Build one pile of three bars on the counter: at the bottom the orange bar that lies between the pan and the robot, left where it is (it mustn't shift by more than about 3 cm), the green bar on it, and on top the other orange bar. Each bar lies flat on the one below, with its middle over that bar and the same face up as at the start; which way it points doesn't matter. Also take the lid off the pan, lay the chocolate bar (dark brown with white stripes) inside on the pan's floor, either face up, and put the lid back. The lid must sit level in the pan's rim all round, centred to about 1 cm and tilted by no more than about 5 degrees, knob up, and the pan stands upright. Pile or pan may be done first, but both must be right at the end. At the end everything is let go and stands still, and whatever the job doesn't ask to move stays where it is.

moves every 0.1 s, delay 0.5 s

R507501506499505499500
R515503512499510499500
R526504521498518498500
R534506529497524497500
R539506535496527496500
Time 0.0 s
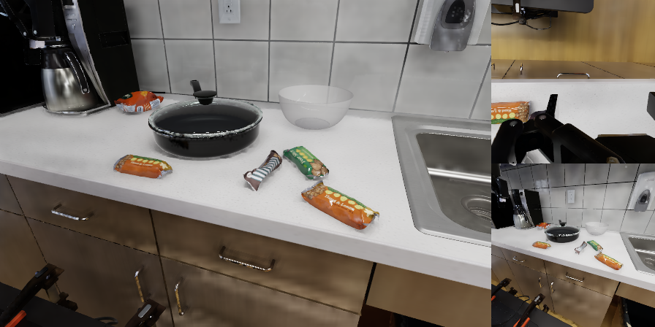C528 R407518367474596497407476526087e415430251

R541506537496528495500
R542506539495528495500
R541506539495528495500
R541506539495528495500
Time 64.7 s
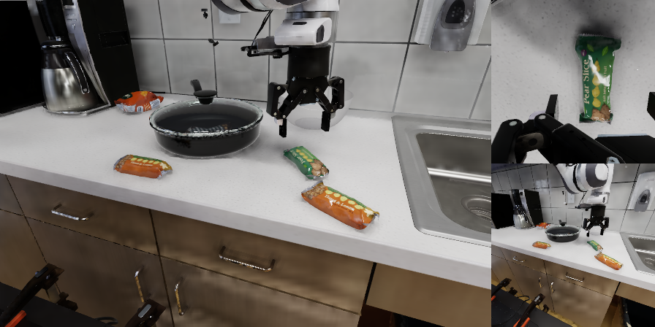C528 R528560384501600498596499527088e444443316

R500506501
R501506500
R501504499
R501503499
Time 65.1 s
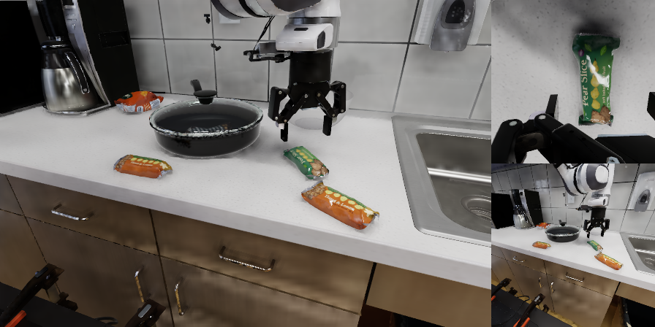C528 R529561384501600498597499526088e445443317

hold
hold
hold
hold
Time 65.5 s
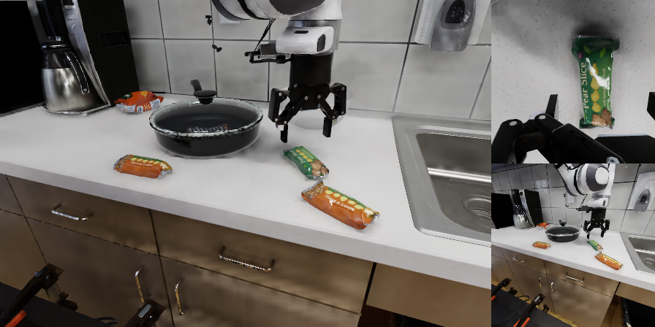C528 R529563384501600499597500524088e445444317

R499505499
R499511498500498500500
R499520498500497500500
R499526499500496500500
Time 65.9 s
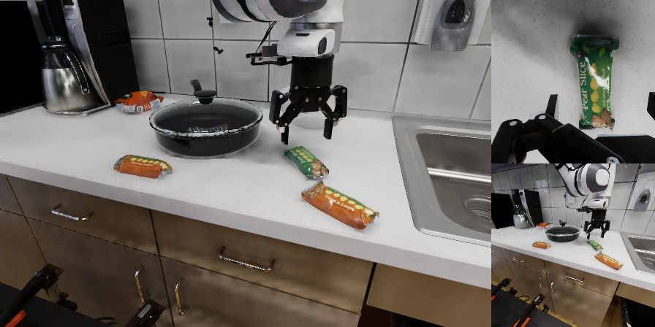C528 R529563384500600500597500524088e445444317

R499526500499497500500
R500522501
R500515502
R500509502
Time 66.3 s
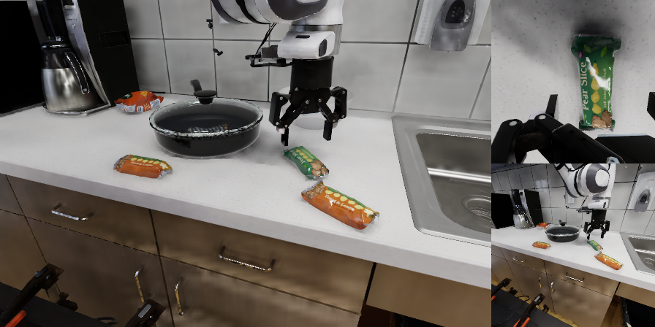C528 R529564383500600500597500525088e446444318

R500503502501500501460
R500501502501500501460
R501500502501500500460
R500499502500500500460
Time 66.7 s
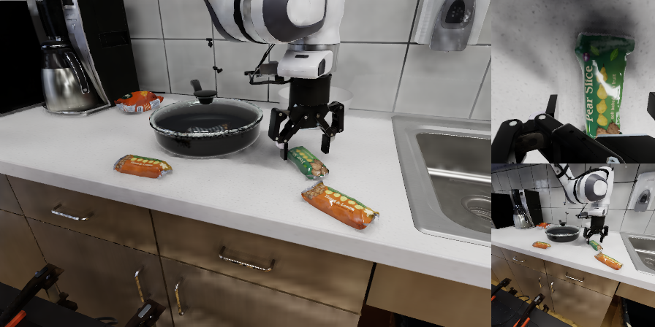C528 R529572383500600499596500528088e447446320

R499499503500500500460
R499499502500500500460
R500499501500500500460
R501499501500500500466
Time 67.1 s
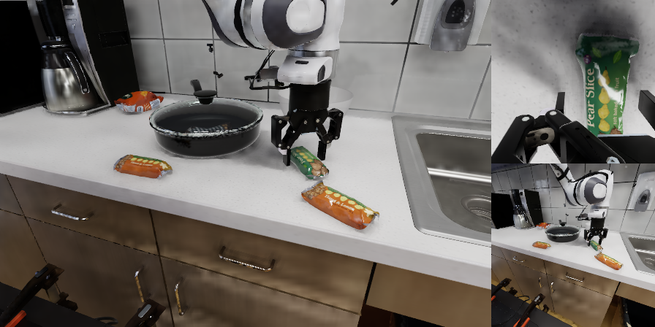C528 R529573383500600499596500528069e447447321

R501499500500500500467
R501499500500500500467
R501499500500500500467
hold
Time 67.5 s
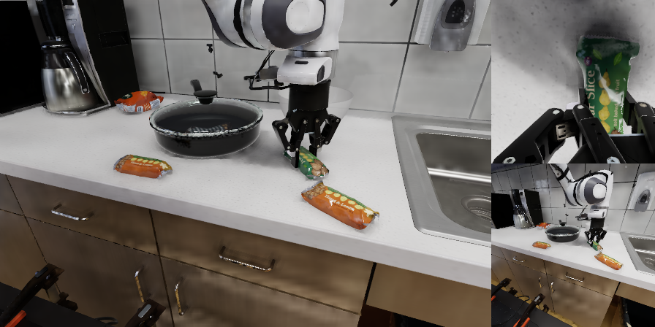C528 R529573383500600500596500528034e447447321

hold
hold
hold
R500494500
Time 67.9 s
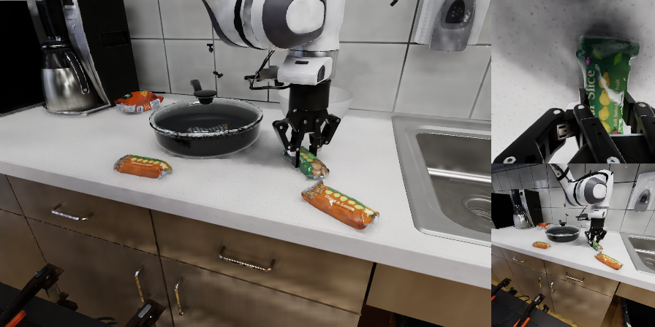C528 R529573383500600500596500528034e447447320

R500489500
R499478499
R498469498
R497464495
R496463493
R495473492497500501490
R494484491496501501490
R494493491496501501490
R495498491495501500490
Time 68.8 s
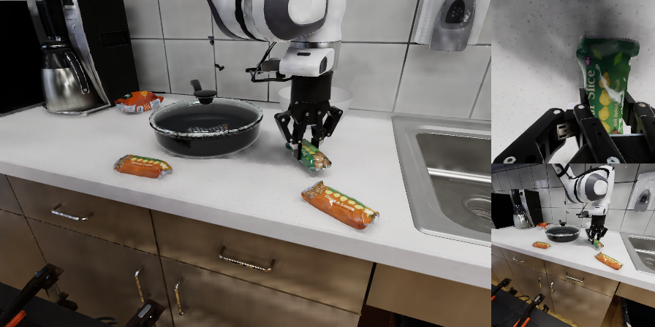C528 R530569385501600502596499528034e447446319

R495499492495501500490
R495499492496501500490
R496498494497501500490
R497498496
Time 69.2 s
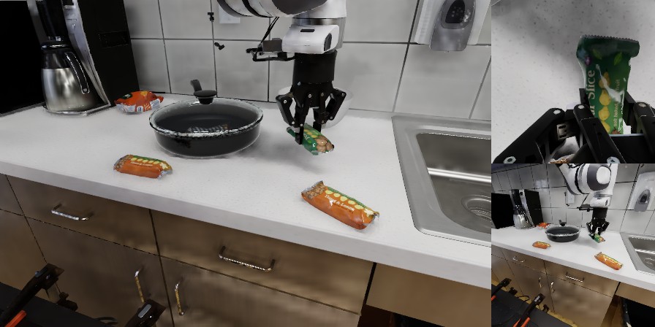C528 R530561385500600504596499529034e446443316

R498499497
R498499498
R499499499
hold
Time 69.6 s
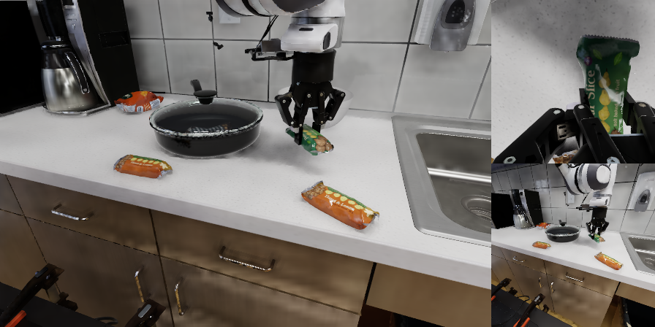C528 R529561384500600501596500529034e445443316

hold
hold
hold
hold
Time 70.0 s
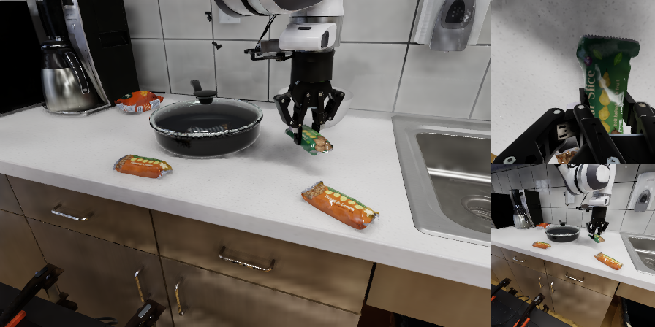C528 R529561383500600499596500528034e445443316

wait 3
R496493500500498500490
R493485500500496500490
R477476500500491500490
R463470499500487501490
R453471498500485501490
R448474497501484501490
R448479496501485501490
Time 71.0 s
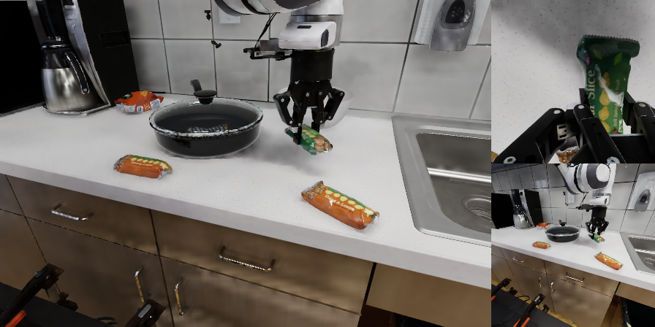C528 R529560383500600499596500529034e444442315

R449483495501485501490
R450485495501485501490
R450486495501485501490
R451487495501484501490
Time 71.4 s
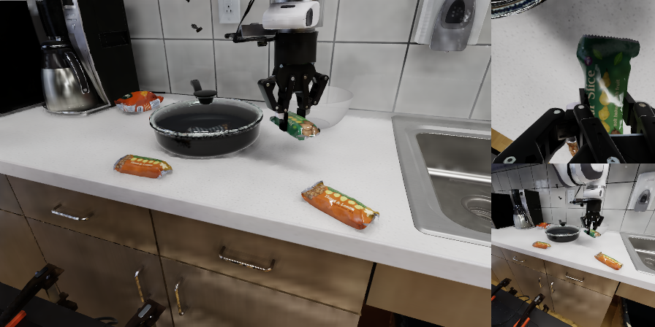C528 R520553384501600498592500538034e440438309

R451487496501484501490
R451487496501484501490
R451487496501485501490
R451487496501485501490
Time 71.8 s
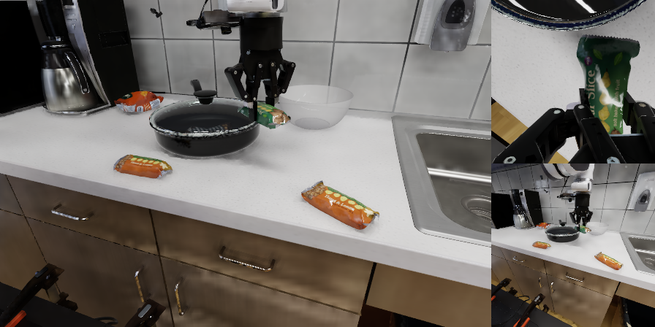C528 R505547383501600499586500550034e435432300

R452487496501485501490
R452487496501485500490
R453487497501484500490
R453487497500484500490
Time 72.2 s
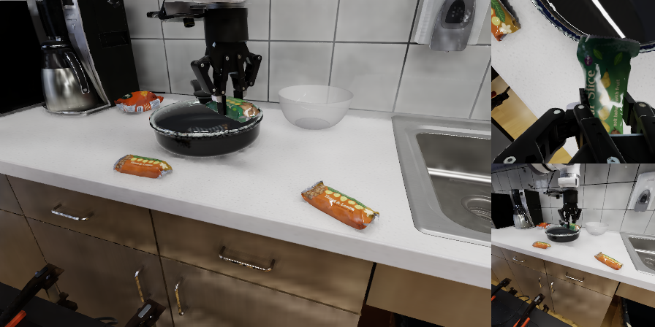C528 R490544383501600499579500562034e431429291

R452491497500485501490
R453494498500485501490
R459497498501486501490
R463508498500486500490
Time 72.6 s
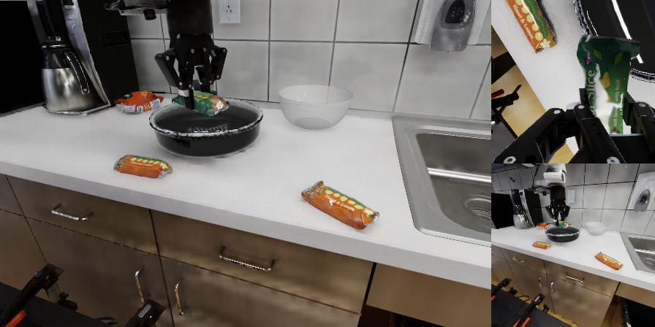C528 R475541382501600499570500572034e428428283

R466518498500485500490
R474520500501487500490
R481529504502487500490
R486536506503487500490
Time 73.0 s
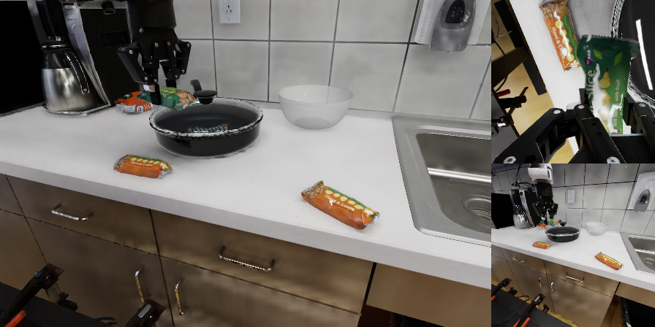C528 R460538381500600499559500580034e425427276

R489540508503487500490
R493542509502489500490
R496539510501491501490
R499534511501493501490
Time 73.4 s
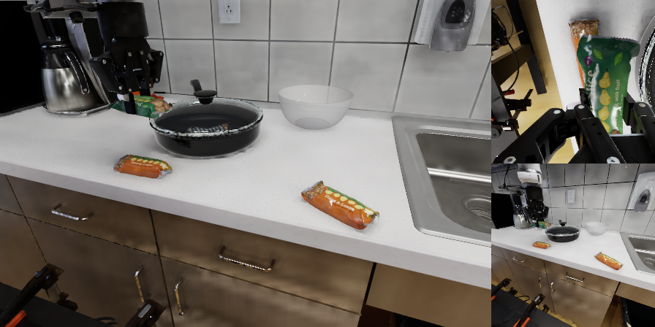C528 R449543379500600497549502587034e424427275

R500526512502495501490
R500522512502497501490
R499518512503498501490
R499516512503498502490
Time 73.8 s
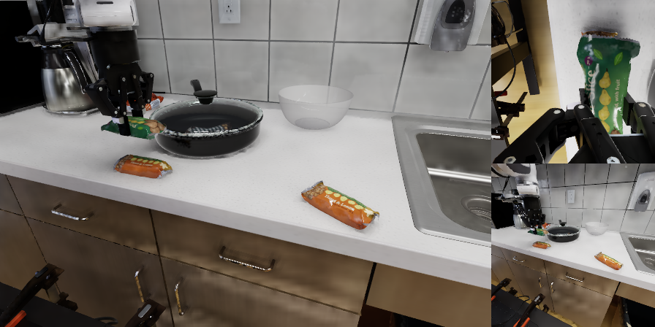C528 R446553378501600498540501592034e424427278

R499515511502499502490
R499512511502499502490
R499512511502499502490
R499512511503499502490
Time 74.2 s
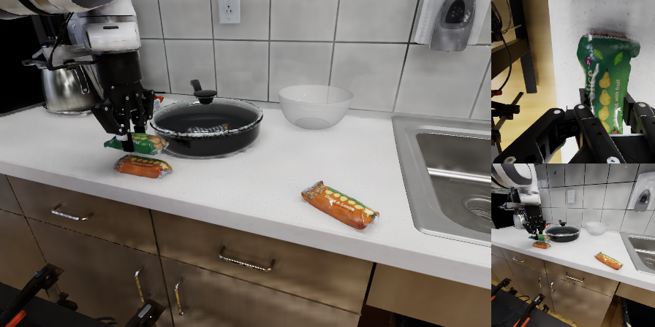C528 R446560378502600498536502593034e424427283

R499512511503499502490
R499512511503499502490
R499509511502499502490
R499507511502499502490
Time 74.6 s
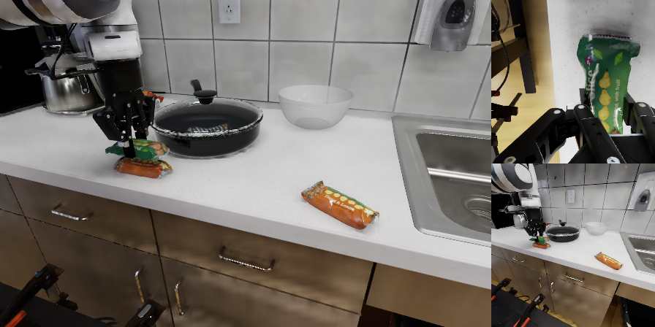C528 R446563378502600497536502593034e424428286

R499506511502499502490
R499505512503499502490
R499504512503499502490
R499504510
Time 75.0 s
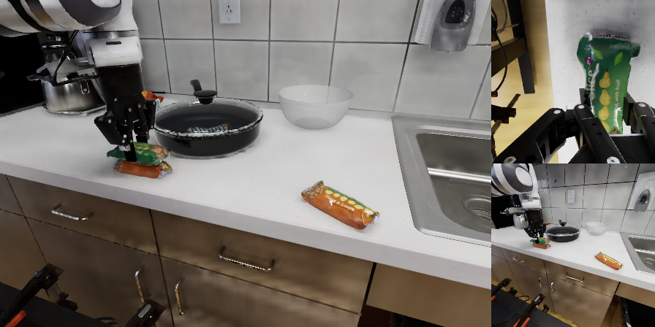C528 R446565378502600498536501593033e424428287

R500503507
R500501505
R500500503
R500499502
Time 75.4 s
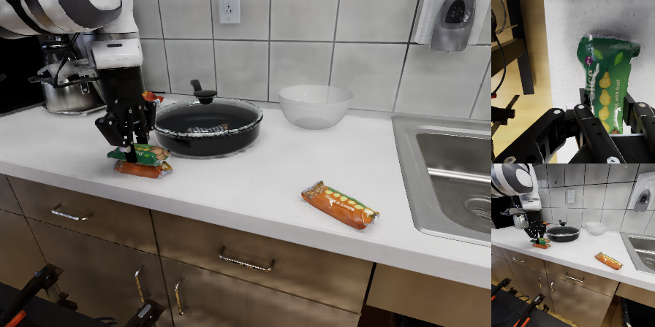C528 R446566378502600499535501594034e424428288

hold
hold
hold
hold
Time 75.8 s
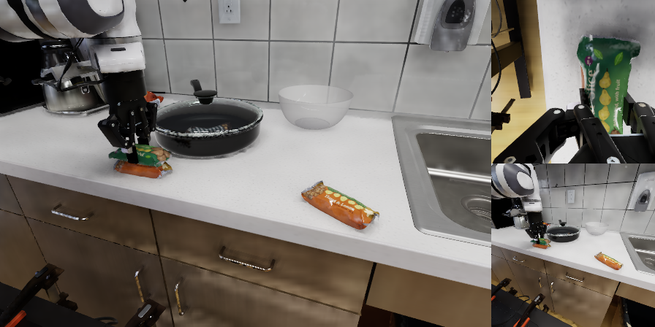C528 R445567380501600500535500594034e424428290

R500500499500501501521
R500500499500501501521
R500500499499500500521
R500500498499500500513
R501500498
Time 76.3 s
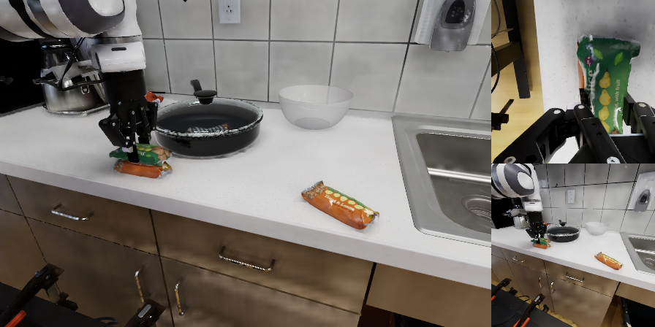C528 R445567381501600500535500594034e424428290

R501500498
R501500498
R501500498
R501500498
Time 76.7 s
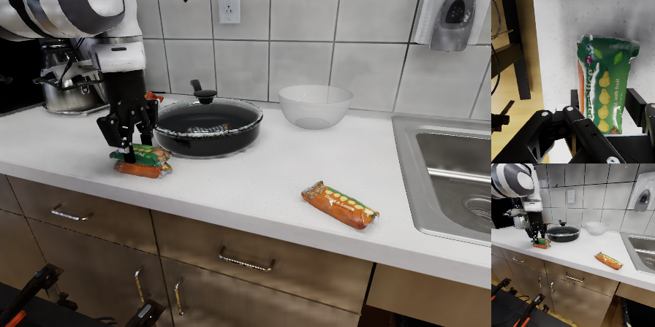C528 R445567381500600500535500594053e424428290

R501500498
R501500498
R501499499
R501490500
R501481500
R505462499501501500500
R508446496501503499500
R522437489501506499500
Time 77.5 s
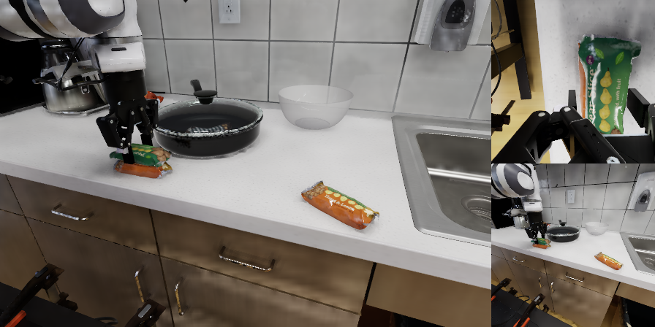C528 R445567380500600500535500594055e424428290

R534435482501508498500
R543449478501510498533
R546465476501510498533
R545478476501509498530
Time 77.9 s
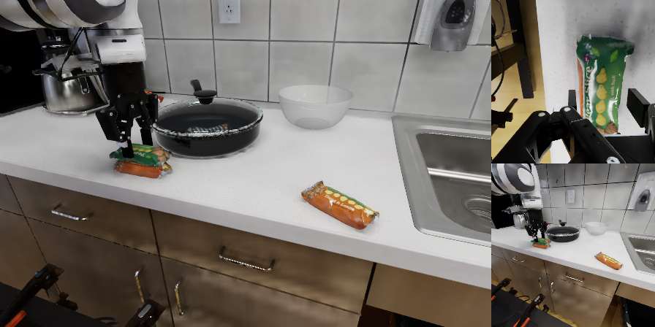C528 R445562381499600498535502593055e424428287

R532489482500506498521
R533495483500504498511
R536498483500504498500
R542499480499505498500
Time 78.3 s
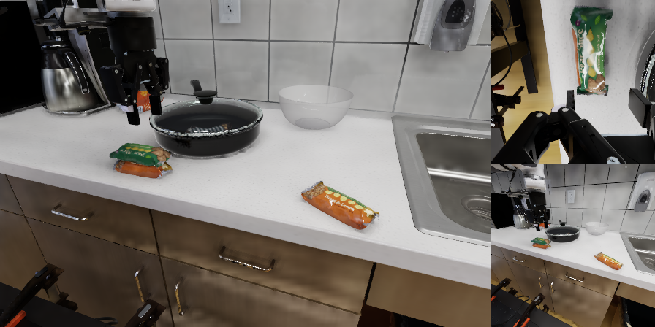C528 R454545378498600499541501591062e425427276

R535499484499504498500
R536501484499504498500
R538504484499504498500
R544507482499505497500
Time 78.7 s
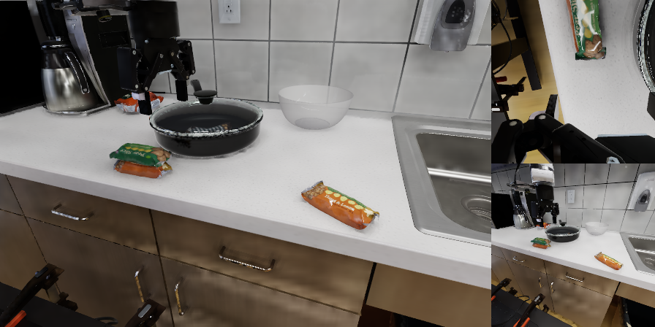C528 R465542373498600500548501588088e425427271

R537507486499504497500
R539508487499504497500
R541509488500505497500
R547510487500505497500
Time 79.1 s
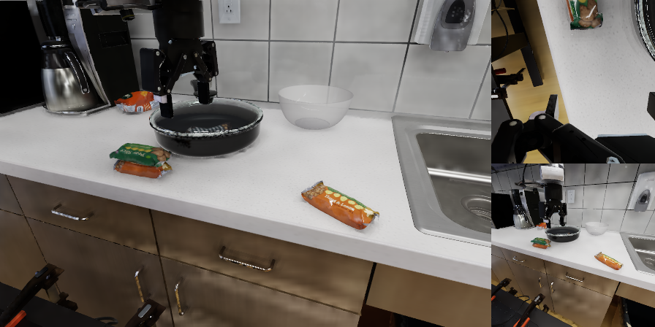C528 R476542368498600500553501585088e426427271

R540509490501504497500
R541510491501504497500
R542511491501505497500
R546512489501506497500
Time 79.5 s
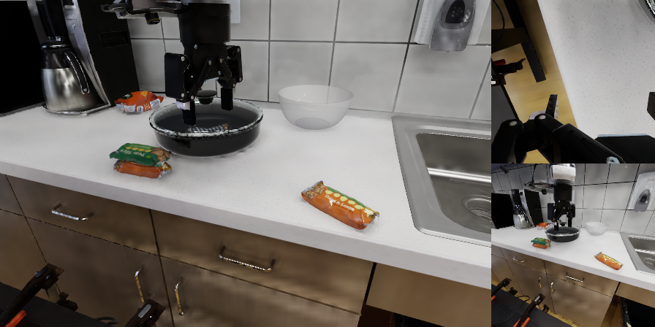C528 R486543362498600499557502582088e427427272

R538511493501504497500
R539512493502505498500
R540513493502505498500
R545514491502506499500
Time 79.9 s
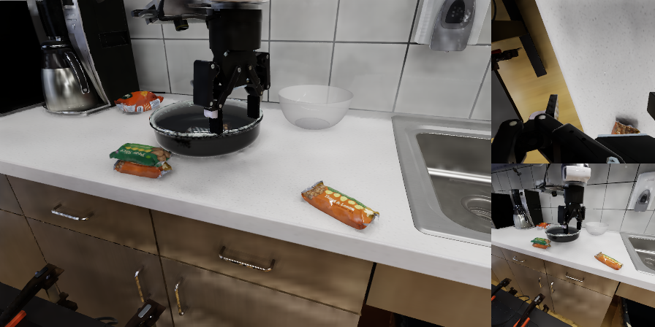C528 R497545357498600499561502579088e429427275

R538512493502505498500
R539514493502505498500
R541516493502506498500
R543518492502506498500
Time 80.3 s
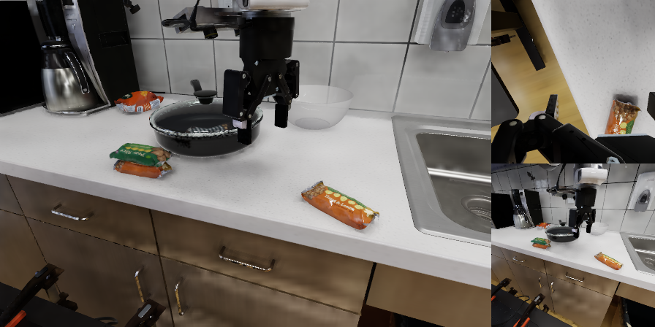C528 R507548353499600498565502576088e432428279

R536515494501505498500
R533517495501504498500
R528516497501504498500
R526516498501504497500
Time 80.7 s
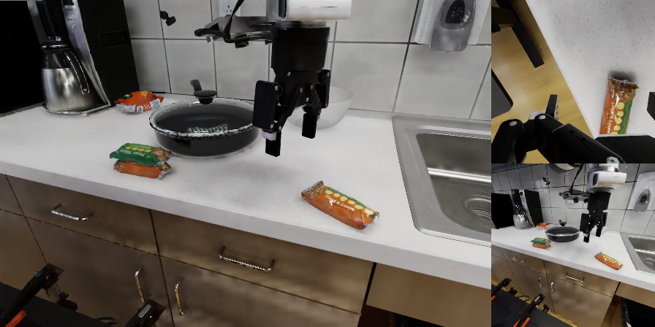C528 R517551349498600498569502572088e435429285

R524515498501503497500
R521513498501503497500
R518512500502502498500
R515511500502502498500
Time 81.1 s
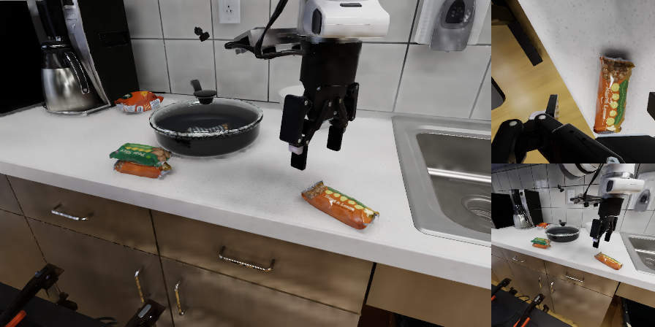C528 R526554345498600499572503569088e439431291

R513511501502502497500
R512511501502502497500
R511512501502502497500
R510509501502502498500
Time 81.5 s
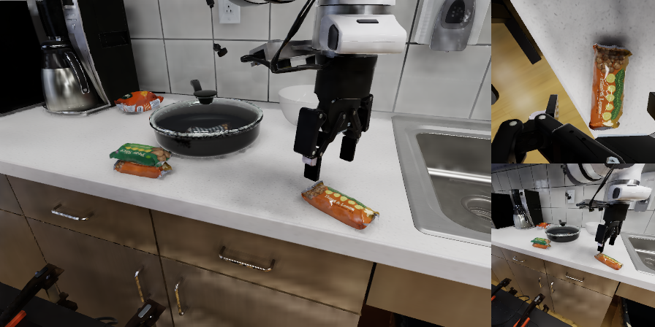C528 R531558344498600498574503567088e442433295

R509507501501502498500
R509504502501501497500
R508503503502501497500
R507502503502501497500
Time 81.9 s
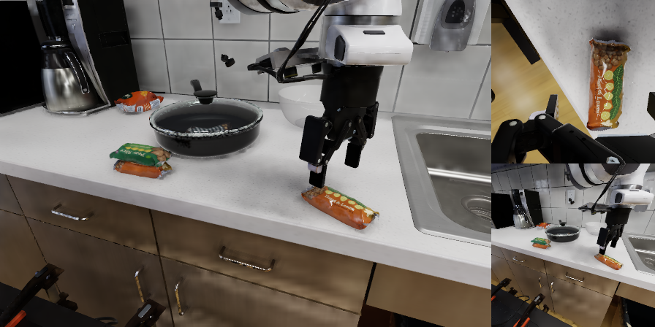C528 R532561344498600498575503566088e443434297

R506502503502501498500
R505503502
R503502501
R502502500
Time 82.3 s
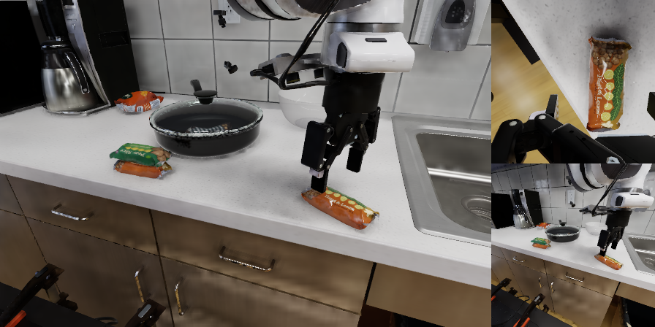C528 R533562343498600498575503566088e444434299

R500501501
hold
hold
hold
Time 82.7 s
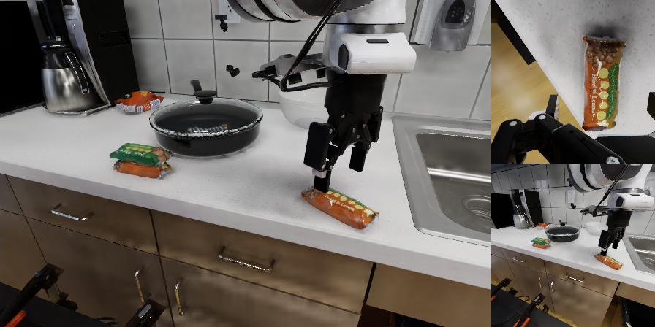C528 R535562344499600499576501565088e444434299

hold
hold
R500505501
R501511503
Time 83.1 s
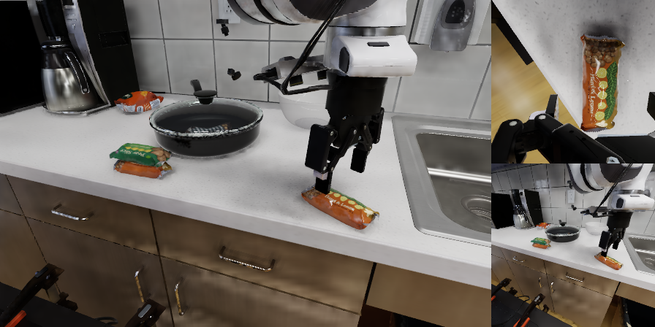C528 R535563344500600500576500565088e444435299

R502520502
R502527501
R502527500
R501524499
R501516500
R501509500
R501503500500500499460
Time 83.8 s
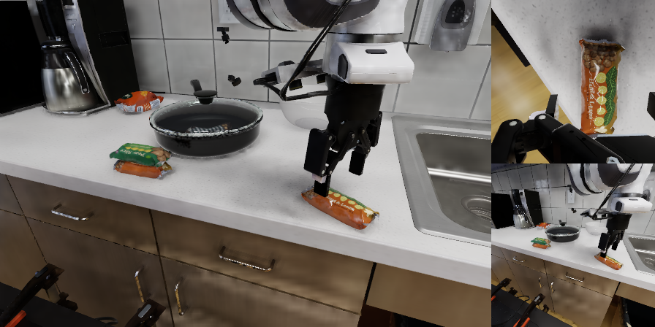C528 R535566345500600501576500565088e445436301

R501500500500500499460
R500500500500500500460
R499500500500500500460
R499500500500500500460
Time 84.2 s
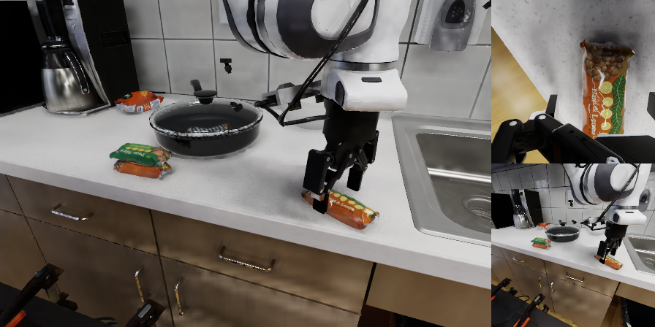C528 R535573345499600500576501565088e448438305

R499500500500500500460
R499500500500500500460
R499500500500500500466
R499500500500500500471
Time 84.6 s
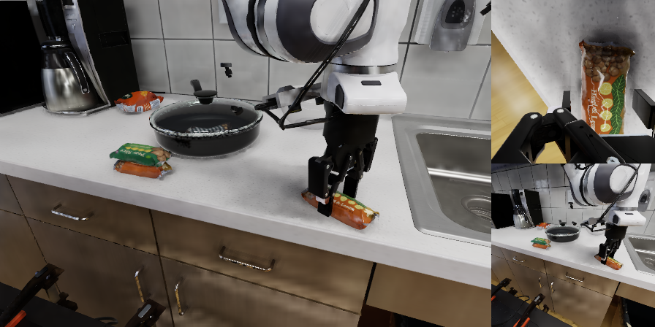C528 R535573345500600500576500565059e448438305

R499500500500500500471
R499500500500500500471
hold
hold
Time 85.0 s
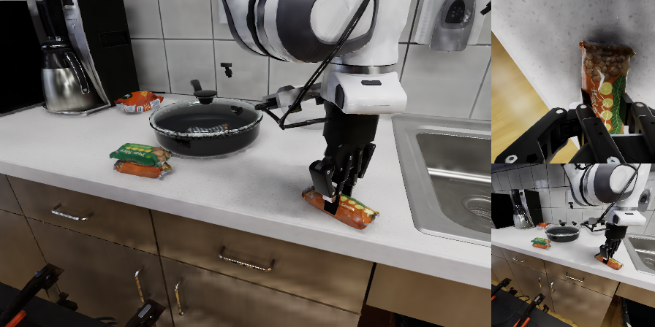C528 R536573345500600500576500565030e448438305

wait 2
R499495500
R499489500
R499478500
R499467500
R498461499
R497459496
R496469495498502501490
R496479494497502501490
R496488494497502502490
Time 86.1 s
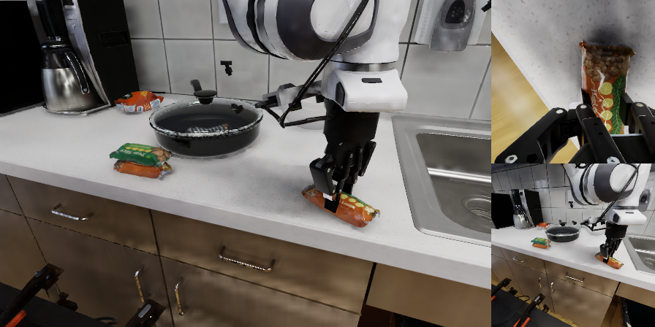C528 R536571345501600501576499565030e447438304

R496494494496502502490
R497495494496502502490
R497495494496502501490
R499495496497501501490
